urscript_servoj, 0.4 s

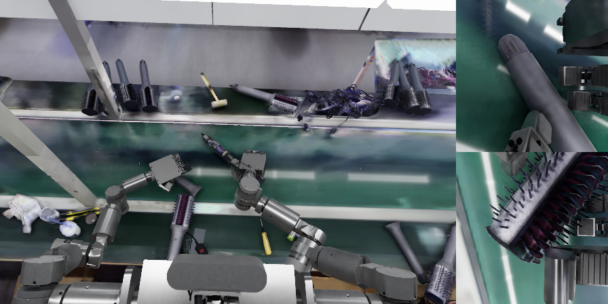R joints -67 119 -143 51 116 72 72, 539 -109 41, -18 6 -98, -73 67 17, 84, tips -59 -42 149, -87 -147 147, -51 -145 140, -6 -90 63. L joints -107 -77 -83 49 -111 -59 -44, 534 215 10, 10 10 -99, 84 -54 3, 29, tips -56 88 123, -63 131 123, -32 135 120, -11 105 33. Camera -14 -9 1227, 48 -1 -87, 3 -100 2
servoj([-1.1614, 2.0816, -2.4988, 0.8870, 2.0259, 1.2502, 1.2576]) # right
rq_move(83) # right
set_thumb([-0.059, -0.042, 0.149]) # right
set_index([-0.087, -0.147, 0.147]) # right
set_middle([-0.051, -0.145, 0.140]) # right
set_ring([-0.006, -0.090, 0.063]) # right
servoj([-1.8683, -1.3435, -1.4439, 0.8592, -1.9335, -1.0327, -0.7713]) # left
rq_move(198) # left
set_thumb([-0.056, 0.088, 0.123]) # left
set_index([-0.063, 0.131, 0.123]) # left
set_middle([-0.032, 0.135, 0.120]) # left
set_ring([-0.011, 0.105, 0.033]) # left

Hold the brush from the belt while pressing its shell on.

servoj([-1.1797, 2.0562, -2.5196, 0.9560, 2.0434, 1.2755, 1.2292]) # right
rq_move(152) # right
set_thumb([-0.060, -0.043, 0.149]) # right
servoj([-1.8698, -1.3293, -1.4349, 0.9155, -1.9170, -1.0163, -0.8354]) # left
rq_move(202) # left
set_thumb([-0.057, 0.088, 0.123]) # left
set_index([-0.062, 0.130, 0.122]) # left
